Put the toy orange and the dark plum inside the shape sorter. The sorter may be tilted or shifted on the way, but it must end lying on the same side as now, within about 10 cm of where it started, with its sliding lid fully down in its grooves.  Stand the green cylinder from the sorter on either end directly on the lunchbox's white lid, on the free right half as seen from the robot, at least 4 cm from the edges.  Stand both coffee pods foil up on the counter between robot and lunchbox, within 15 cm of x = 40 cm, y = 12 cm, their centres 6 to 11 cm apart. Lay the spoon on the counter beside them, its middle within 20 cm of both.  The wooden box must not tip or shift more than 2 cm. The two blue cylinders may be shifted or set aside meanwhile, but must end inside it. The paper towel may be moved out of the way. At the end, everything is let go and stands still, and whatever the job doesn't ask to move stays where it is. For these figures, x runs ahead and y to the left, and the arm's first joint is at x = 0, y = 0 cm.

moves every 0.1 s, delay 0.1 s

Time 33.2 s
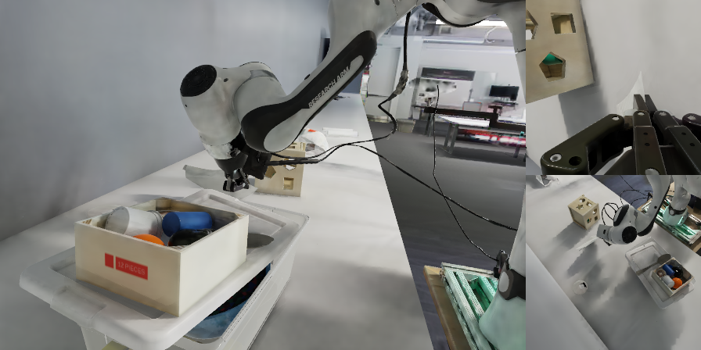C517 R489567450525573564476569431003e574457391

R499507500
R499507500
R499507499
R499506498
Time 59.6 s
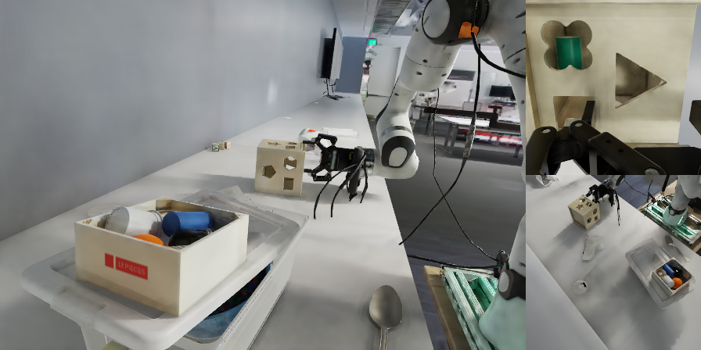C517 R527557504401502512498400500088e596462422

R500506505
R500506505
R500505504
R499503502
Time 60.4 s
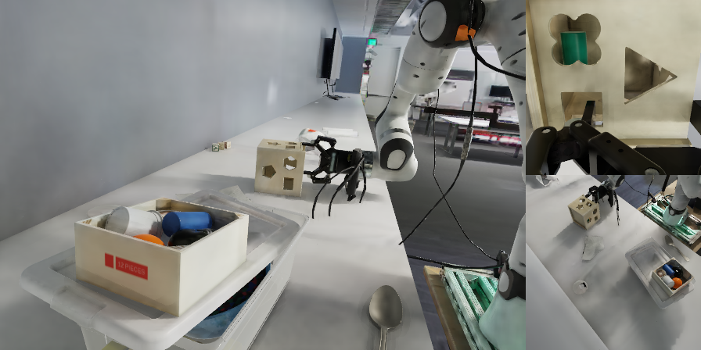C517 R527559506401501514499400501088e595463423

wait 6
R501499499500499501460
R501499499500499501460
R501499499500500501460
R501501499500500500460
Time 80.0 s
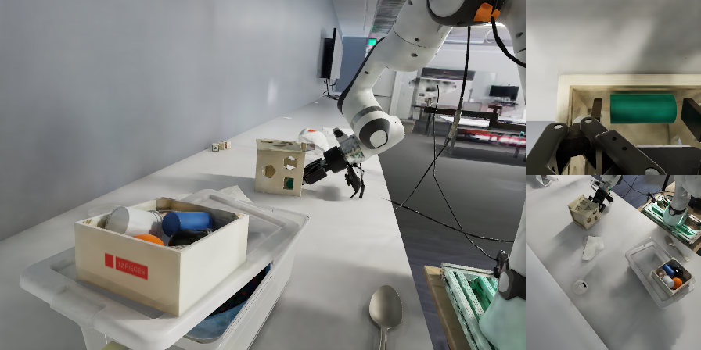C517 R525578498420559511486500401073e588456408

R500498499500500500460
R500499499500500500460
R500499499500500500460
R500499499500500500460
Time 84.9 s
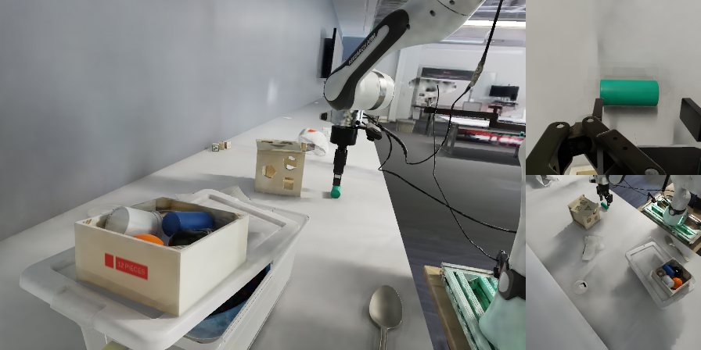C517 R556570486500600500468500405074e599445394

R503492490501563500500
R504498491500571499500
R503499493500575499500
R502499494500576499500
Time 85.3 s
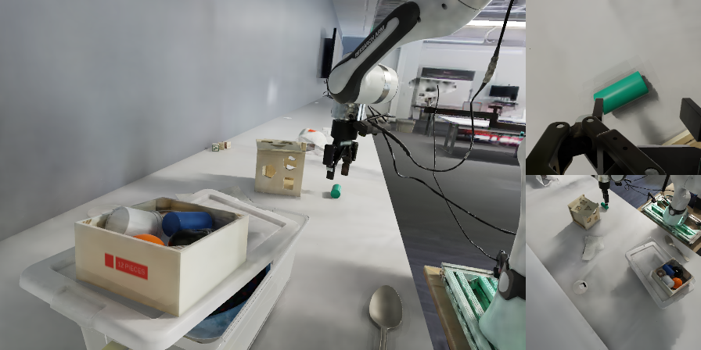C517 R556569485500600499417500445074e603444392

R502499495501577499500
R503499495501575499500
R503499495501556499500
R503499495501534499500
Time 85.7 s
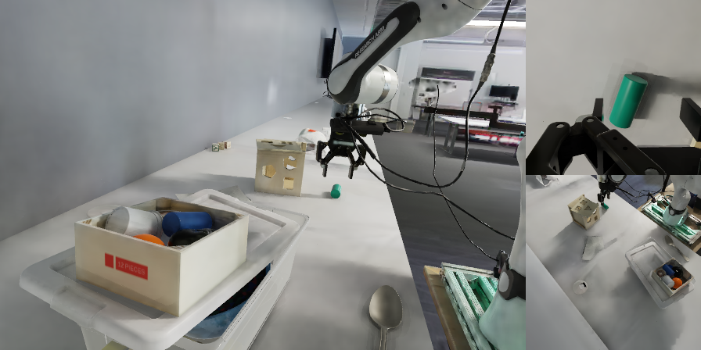C517 R556568485500600499401500514074e603444392

R503499495501517500500
R503499495501508500500
R503499495501505500500
R502499494501503500500
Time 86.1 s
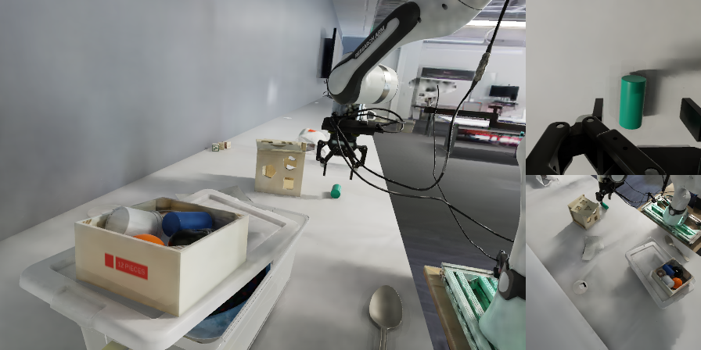C517 R556569485500600500403500526074e603444392

R502499494
R501499495
R500499497
hold
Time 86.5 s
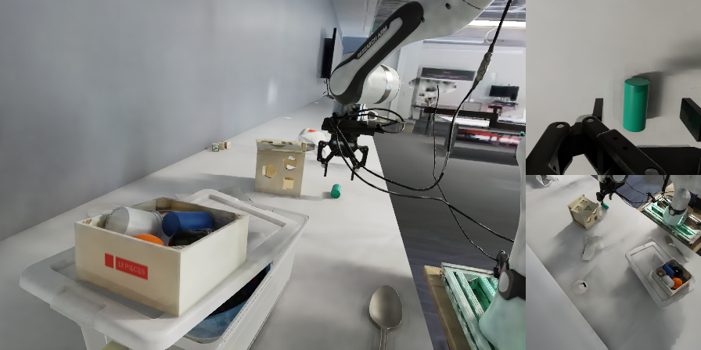C517 R557568483501600499404501528074e604444392

hold
hold
hold
hold
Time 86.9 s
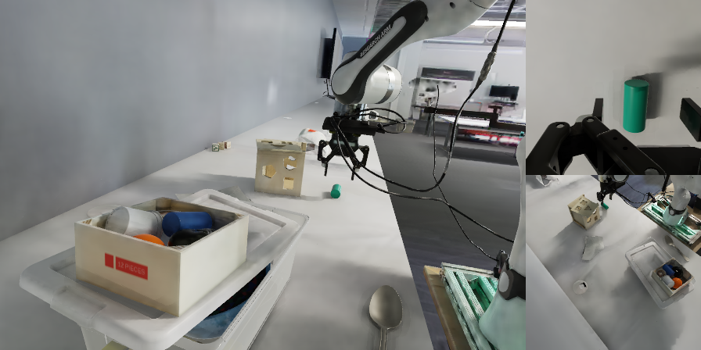C517 R557568483500600500404500528074e606443392

hold
R500503502505500498500
R500506503510500496500
R500509501515500495491
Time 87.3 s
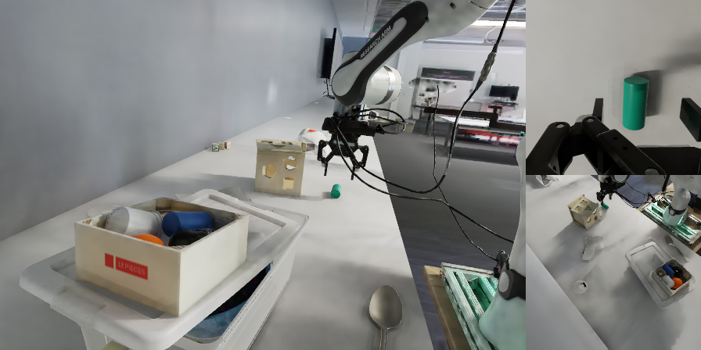C517 R557569485502600505404501528074e606443391

R499510498518500495491
R499511497519500496489
R499510496520500496495
R499510497520500496491
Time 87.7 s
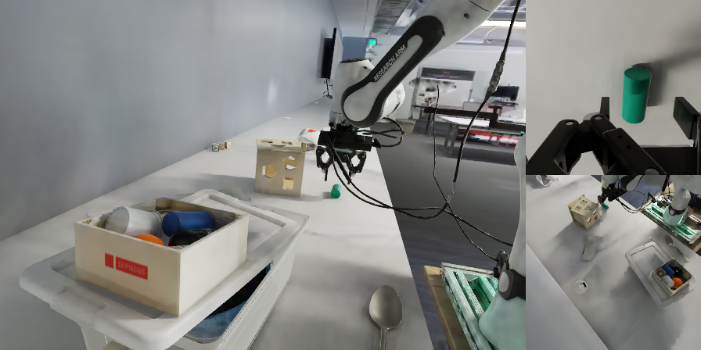C517 R557572486509596527404502527060e607443391

R500510498520501496495
R500511501516501497494
R502512504512501497500
R503511508508501497500
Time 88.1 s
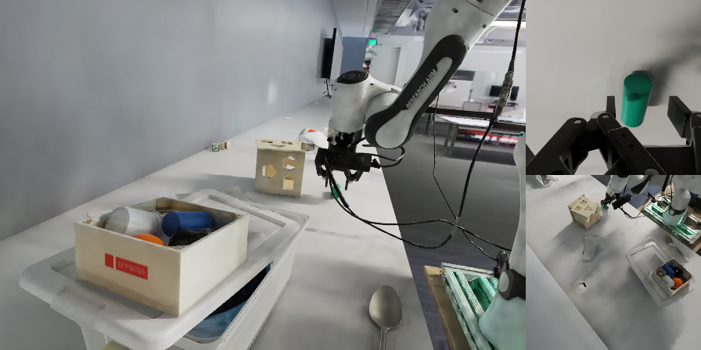C517 R556575484512589544404499527052e607443390

R503511511505501497500
R503511512503501497500
R504511514502501497500
R505510516502501497500
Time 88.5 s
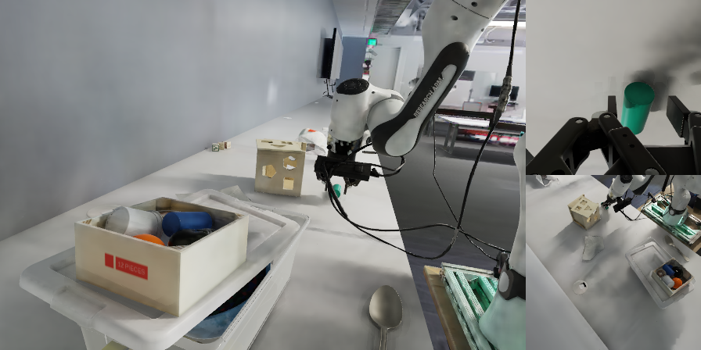C517 R556578484512588547404499527052e604443391

R505508517502501497500
R506506517502501497500
R506503516502501498500
R506502515502501498500
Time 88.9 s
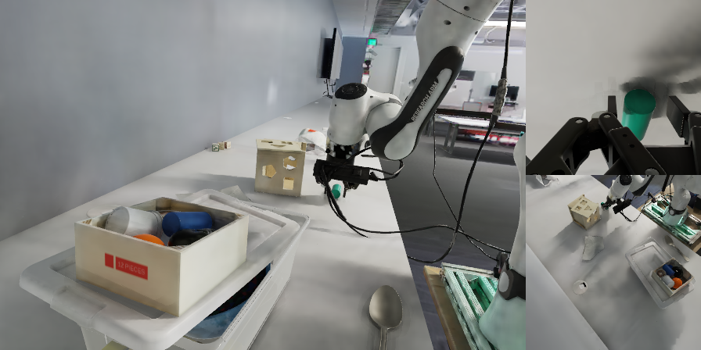C517 R556580484512587547404499527052e601444392

R506501515
R506500515502501498500
R504500512
R502501508
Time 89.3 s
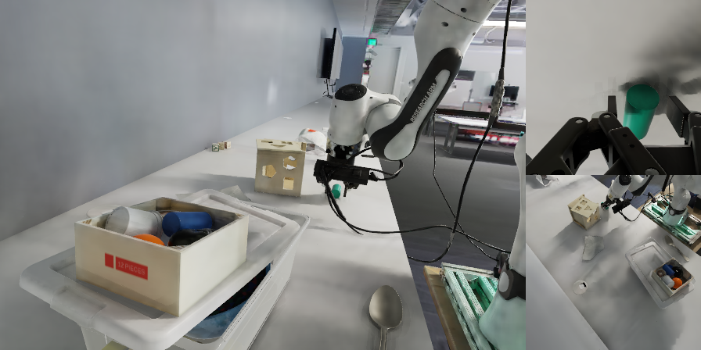C517 R557580487514587548404499528052e600445392

R500501504
hold
hold
R499500498
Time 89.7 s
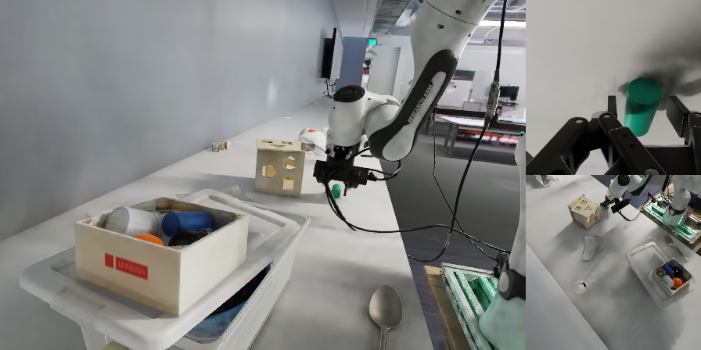C517 R558580489514586549404500528052e598445393

R499499498
R500499498
hold
hold
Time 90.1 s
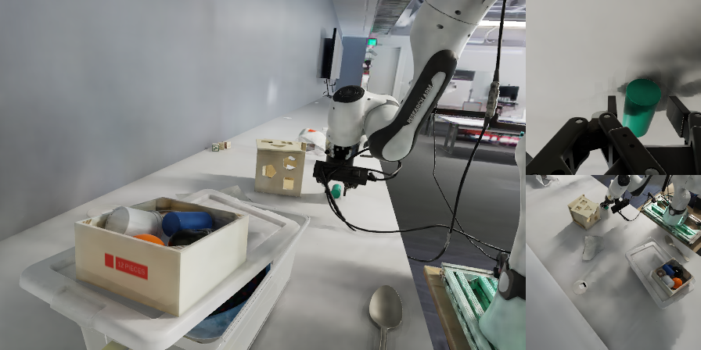C517 R557580489514586549404500528052e598445393

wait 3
R500499498499500500460
R500499498499500500460
R500499498499500500460
R501500499499500500462
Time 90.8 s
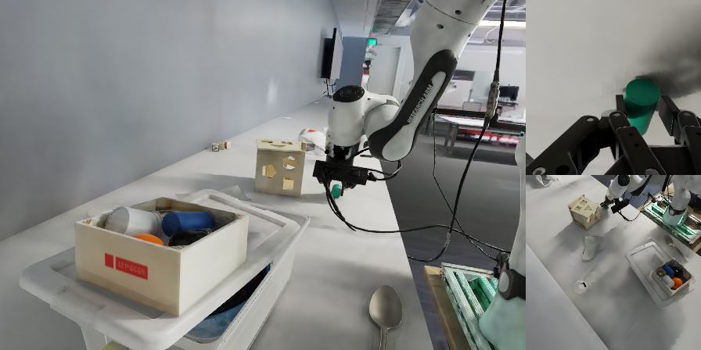C517 R557580489514586549404500528029e598445393

R501500499499500499471
R501500498499500499471
R501484498499500499471
R502468498
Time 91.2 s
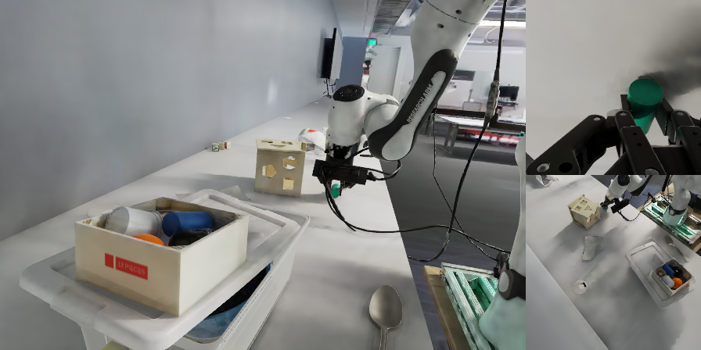C517 R557580488514586548404500529029e601444392

R499447493497502500490
R495431487494504501490
R490422479491506502490
R486420472489507503490
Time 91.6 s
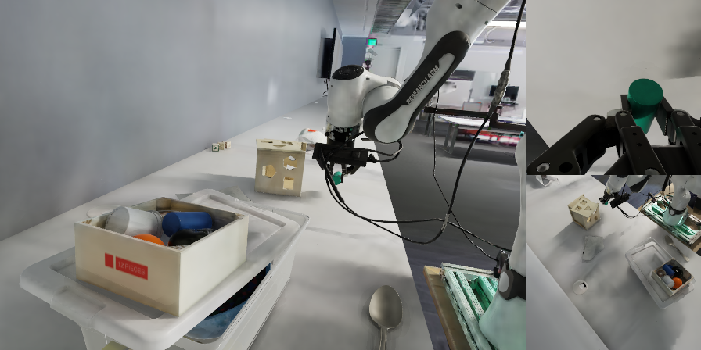C517 R556564487516588544406501533029e613442388

R480427462486507504490
R475436455485508504490
R469447449484507504490
R465455446483507503490
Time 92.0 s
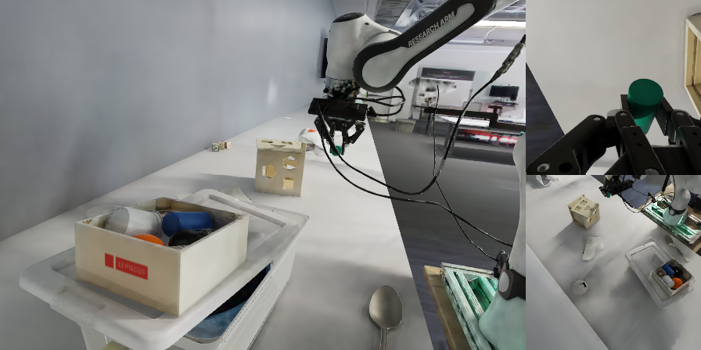C517 R549542474513595529409500541029e628441384

R466467450485506502490
R468476457487505501490
R471482462488504501490
R478489474491504500490
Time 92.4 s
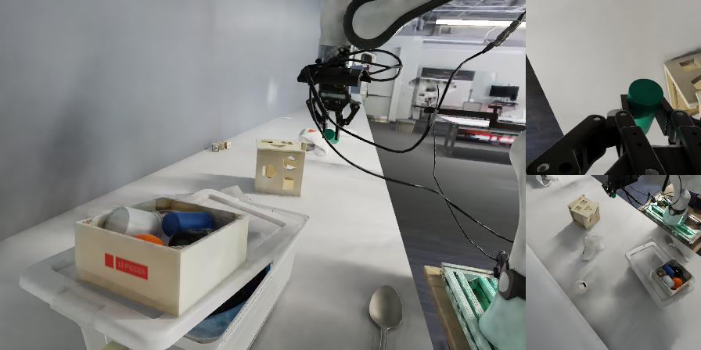C517 R540532459510599513411503545029e631441383

R478491474491504501490
R476493471491504501490
R473493466490504501490
R477495473492503500490
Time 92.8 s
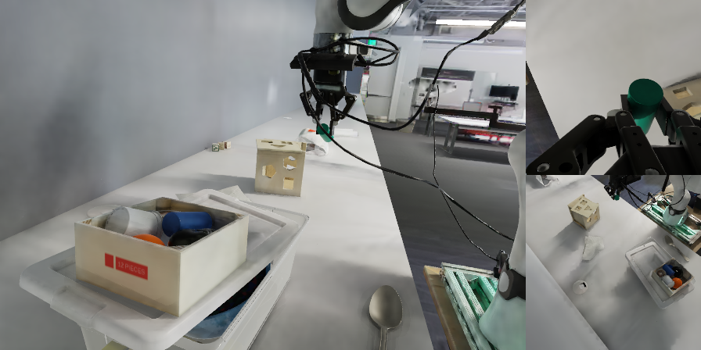C517 R534529449506600503412504546029e630441383

R476496472492503500490
R474497470491504500490
R471497465490505501490
R475499473492504500490
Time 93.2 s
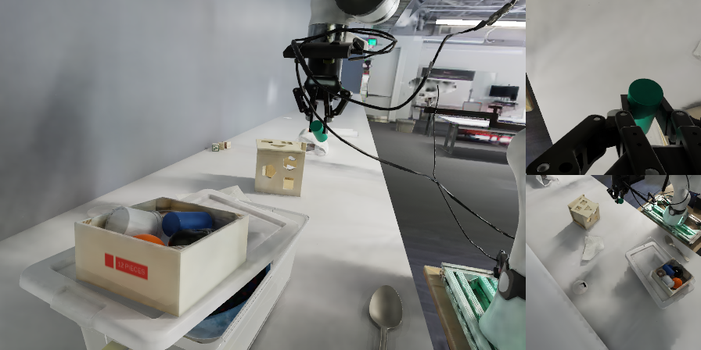C517 R527527439501600492411505546029e629441384

R474500472492504500490
R473502470491505500490
R470502465490505501490
R475503473492505500490
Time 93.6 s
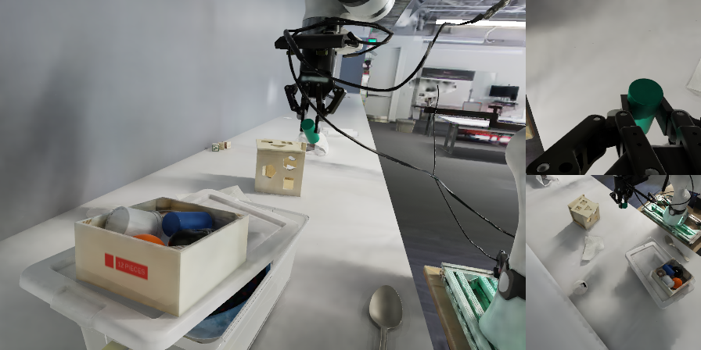C517 R521526428497598482412505546029e628441384

R474504472492504500490
R472504469490504501490
R469505465489504502490
R473505473492504501490
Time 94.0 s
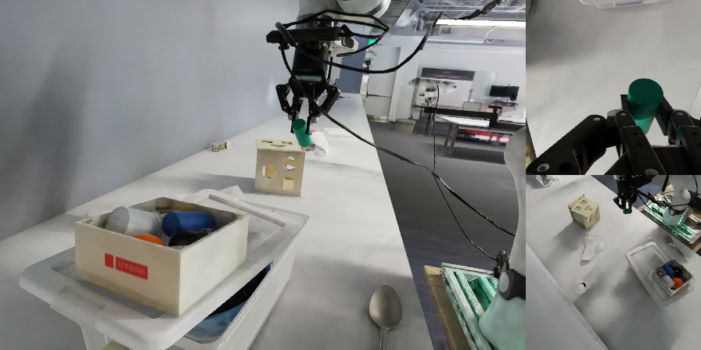C517 R515525418492595471412507547029e626440384

R472507474492503502490
R470508471491503503490
R466510467489503504490
R471511475492503503490
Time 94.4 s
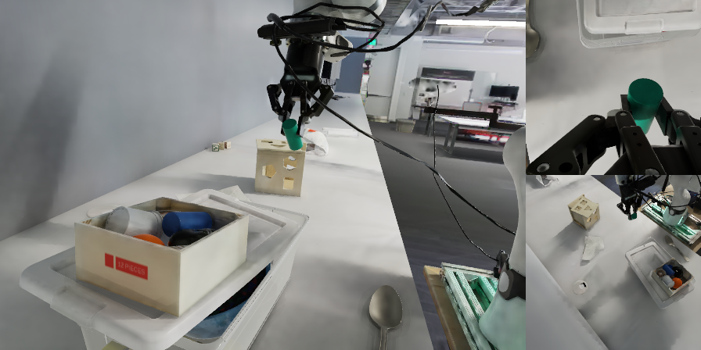C517 R508525407488591460412509546029e624440384

R471514474491502504490
R470516471490502506490
R469516467488502507490
R469518465487502508490
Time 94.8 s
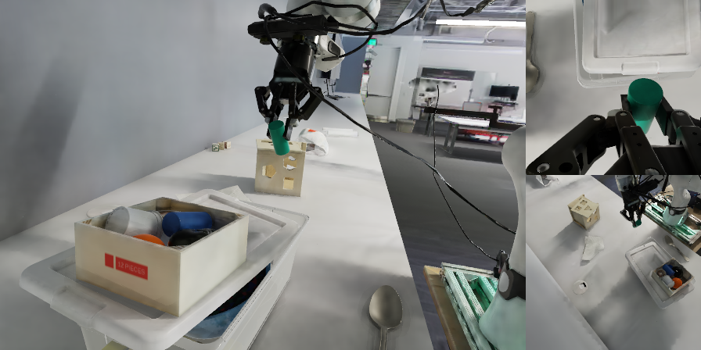C517 R501525397482584449411508545029e621440384

R469519464486502508490
R473520470488502507490
R473521471486503508490
R472522470484503510490
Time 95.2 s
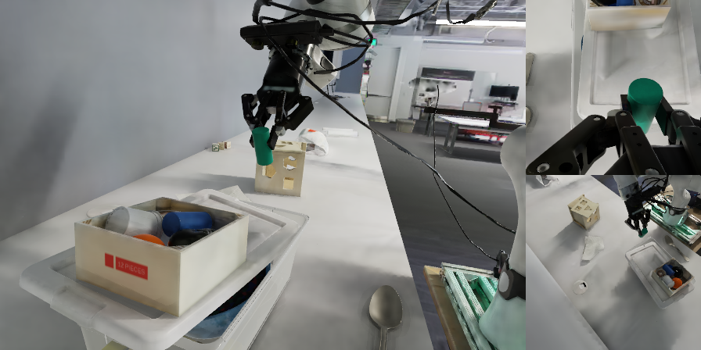C517 R494527384474573436410506543029e617440383

R472525469483503512490
R473529471483502512490
R479527481489502508490
R484532488494502503490
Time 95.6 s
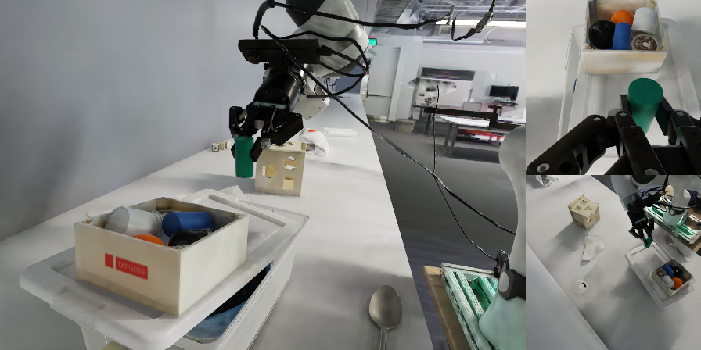C517 R487530374464554424410500543029e611441383

R488532492497502500490
R490531493498501499490
R491530494499501499490
R493527496
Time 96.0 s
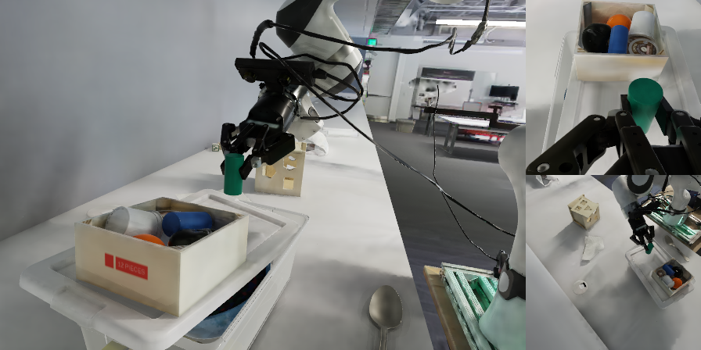C517 R484536371462550422410498543029e605441382

R495525498499501497490
R496523500500501497490
R497523501500501497490
R498522501500501496490
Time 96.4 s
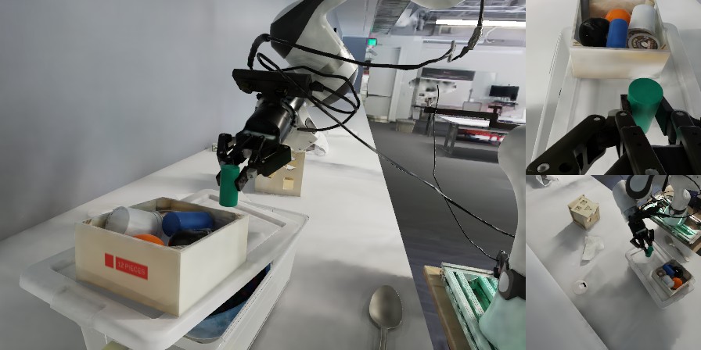C517 R483539370461549422410498543029e602442381

R499523501500501496490
R499521502500501496490
R499518502500501496490
R499515502500501496490
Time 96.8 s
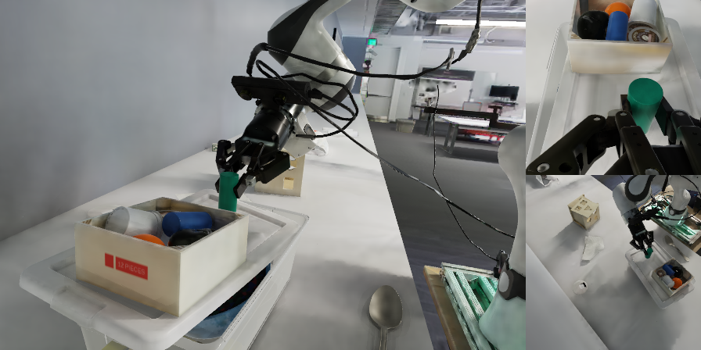C517 R483542370461549422410498543029e600442380

R499513502500501497490
R499512502500501497490
R499512502500501497490
R499511501500501497490
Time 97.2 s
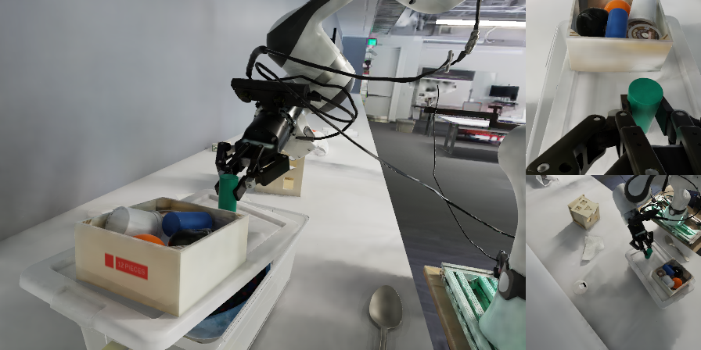C517 R483543370461549422410499544029e599443380

R499508500
R499504500
hold
R498498501
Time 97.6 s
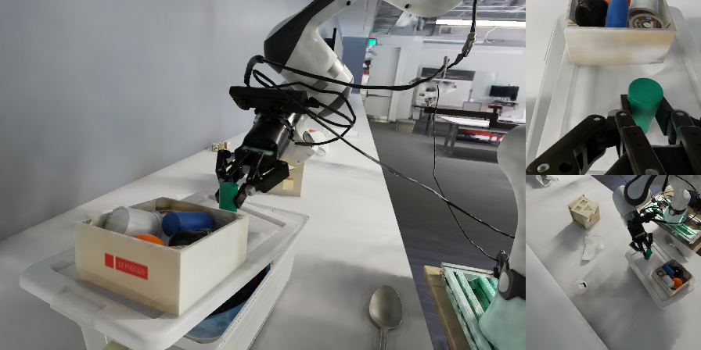C517 R484546370462550422410500544029e597443380

R498497501
R499497501
R499498500
hold
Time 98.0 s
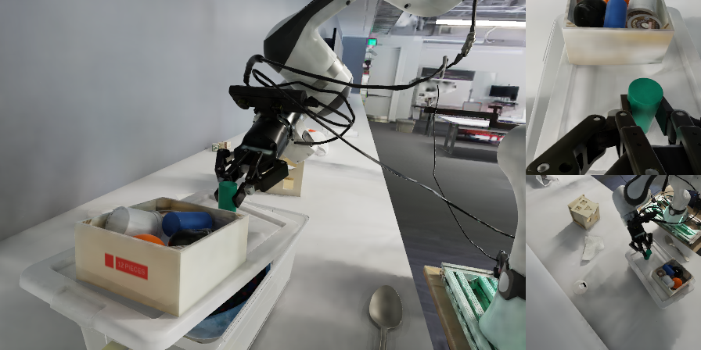C517 R483546370462550422410500544029e597443380

hold
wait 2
R501500500500500499523
R501499500500500499523
R501500500500500499523
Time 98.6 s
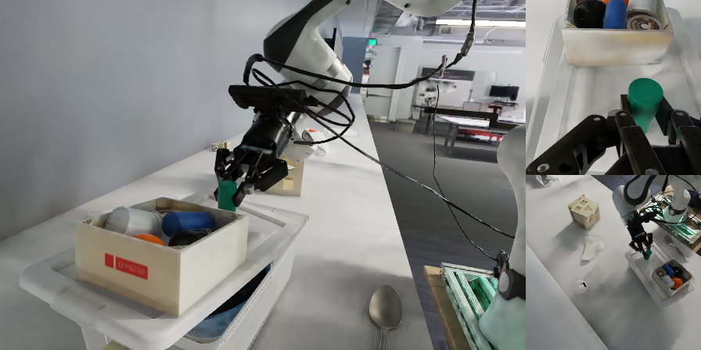C517 R483545370462550422410500544037e597443380

R501500500500500500515
R501500500500499500505
hold
R505491508
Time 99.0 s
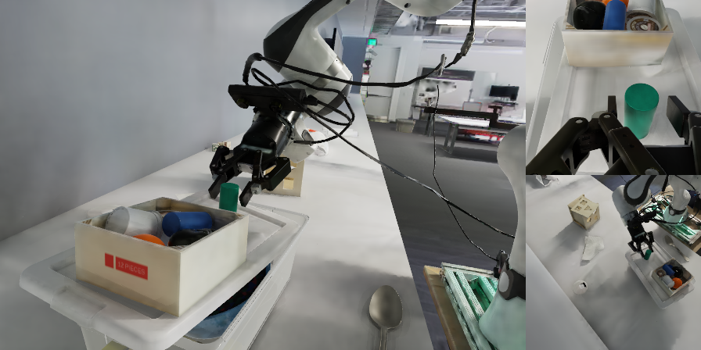C517 R483545370462550422410501544052e598443380

R508483517
R511465522
R513448523
R510438514503497501500
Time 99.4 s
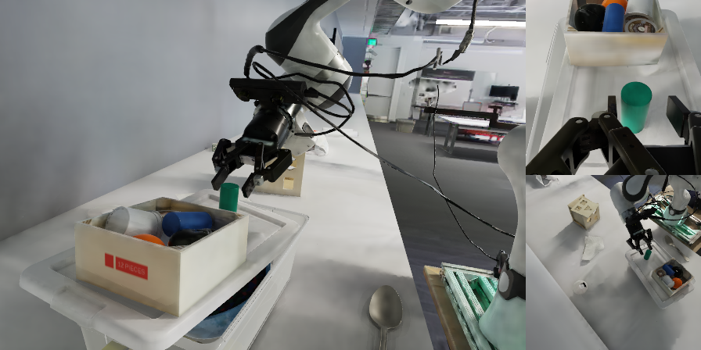C517 R484539375463551422410501544052e601442381

R508435504506493502500
R503453491511488502500
R499473482514484502500
R495491476516482501506
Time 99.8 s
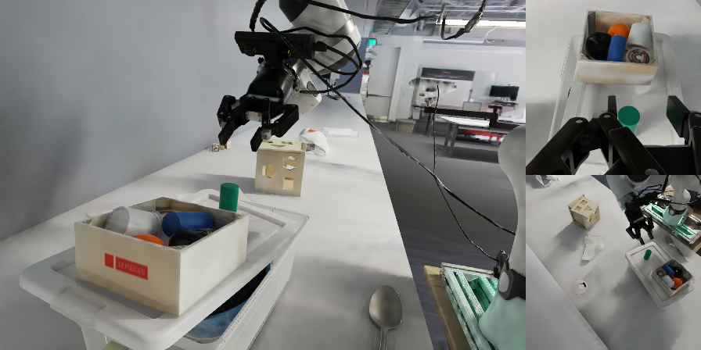C517 R486522375469556423406495535052e609441383

R492501474517481501506
R490504475517480501507
R489505477517479502500
R489505479517479503505
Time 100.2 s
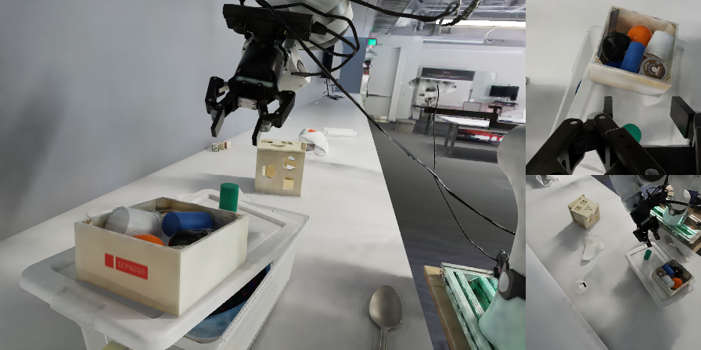C517 R484521367482568429402490515061e607441381

R489506480517478504500
R490506480517477504500
R491506480517477505500
R491506480517476505504
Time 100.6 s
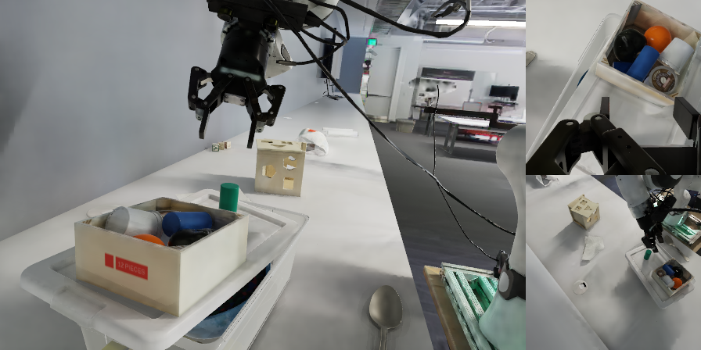C517 R482521360494579439401487493063e602442377

R491506479516476505500
R492507479515475505506
R492507479515475506500
R492508480515475506505
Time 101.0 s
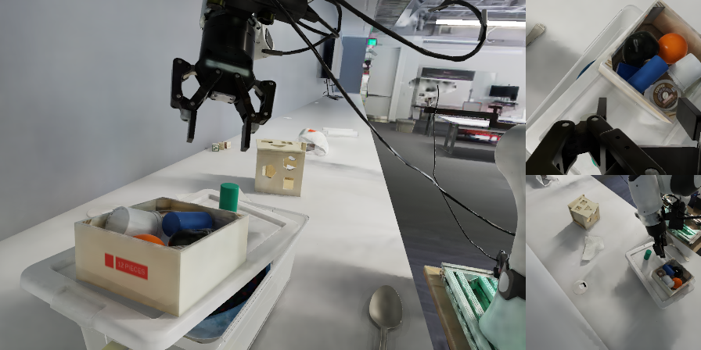C517 R481522353502587451406486470071e598443374

R493508480515475506500
R494508479514475506500
R494508479514475506500
R495509479514474506500
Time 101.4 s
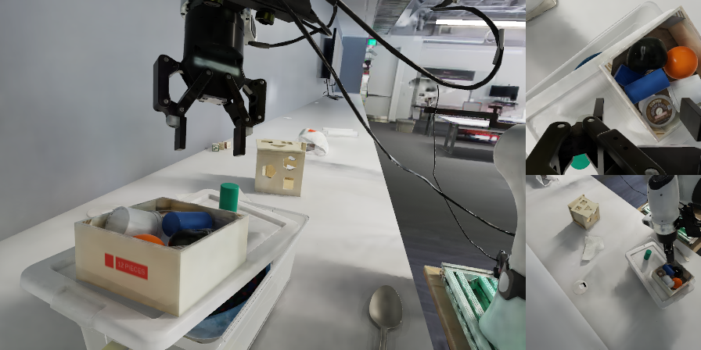C517 R480524346507594466415487448073e595444371

R494510479514474507500
R494511478513474507500
R494511478513474508500
R493512477513474508500
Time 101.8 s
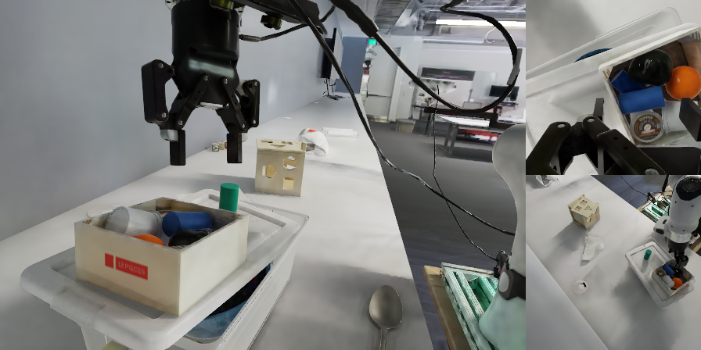C517 R480526340508598481430492429073e593444367

R493512477512475508500
R493510482508481507500
R493510485506484506500
R493510488505486505500
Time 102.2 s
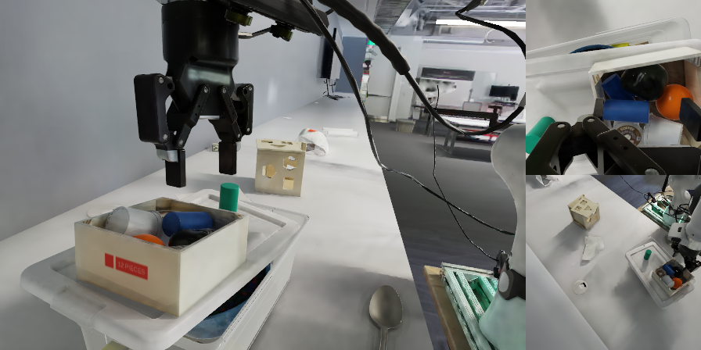C517 R480528334506600493444497417073e593445365

R495510490504488505500
R496510489503489504500
R497510489503489504500
R497510489503489504500
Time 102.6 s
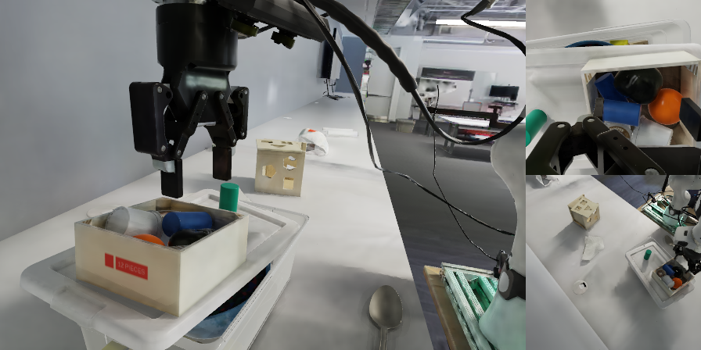C517 R479529331504600497450499414073e592445364

R498510489503489504500
R498509490502490503500
R498508493501492503500
R498507496501493502500
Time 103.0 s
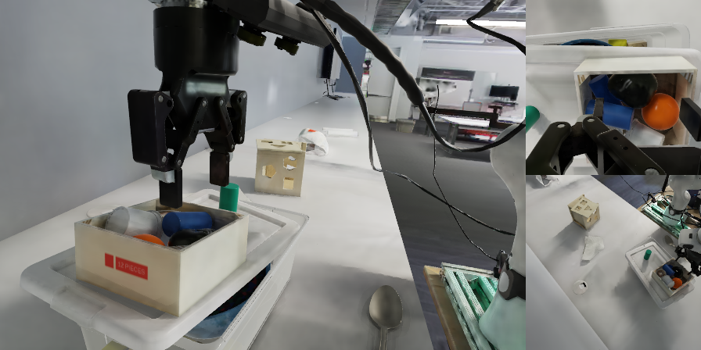C517 R479530329502600500454501411073e592445363

R498506497500494502500
R498506497500494502500
R498506497500495502500
R499506498500496502500
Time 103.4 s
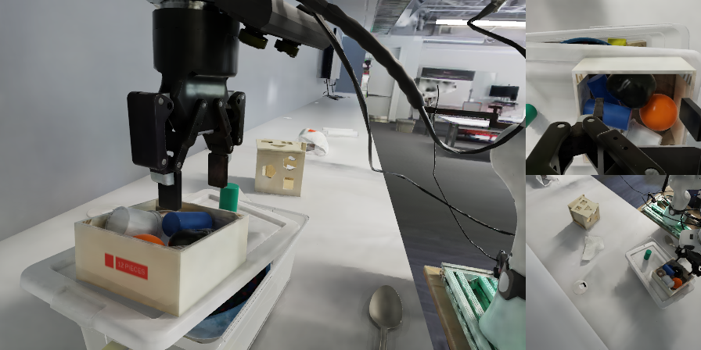C517 R479531329501600500456501410073e592445363

R500504498500497501500
hold
hold
hold
